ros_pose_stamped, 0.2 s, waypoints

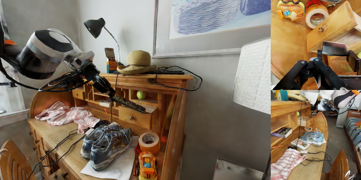R 608 -223 329, 50 -46 -74, 73 68 7, 50. Camera 316 -596 438, 77 60 -19, 62 -79 1
pose: {position: {x: 0.6076, y: -0.2231, z: 0.3285}, orientation: {x: 0.381, y: 0.850, z: -0.114, w: 0.345}}
gripper: {position: 0.0500}

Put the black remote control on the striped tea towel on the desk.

pose: {position: {x: 0.6062, y: -0.2164, z: 0.3413}, orientation: {x: 0.357, y: 0.855, z: -0.107, w: 0.361}}
gripper: {position: 0.0114}
